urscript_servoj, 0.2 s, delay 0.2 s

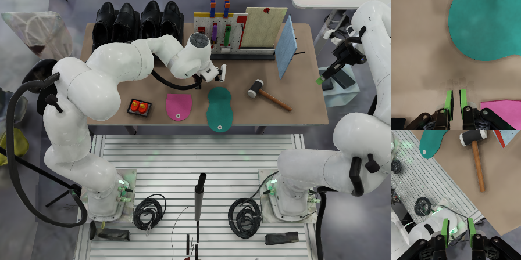R joints -4 -22 -20 -128 14 84 -62, 334 -476 251, -24 47 -85, 62 -60 -51, 26. L joints -24 18 -20 -116 15 136 39, 452 -5 34, 9 0 -100, -100 2 -9, 10. Camera -262 12 1175, 39 0 -92, 0 -100 0
servoj([-0.0706, -0.3774, -0.3452, -2.2298, 0.2466, 1.4620, -1.0779]) # right
rq_move(173) # right
servoj([-0.4210, 0.3120, -0.3476, -2.0268, 0.2639, 2.3785, 0.6793]) # left
rq_move(224) # left

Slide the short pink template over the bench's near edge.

rq_move(174) # right
servoj([-0.3453, 0.1752, -0.3475, -2.2168, 0.2027, 2.4548, 0.7810]) # left
rq_move(225) # left
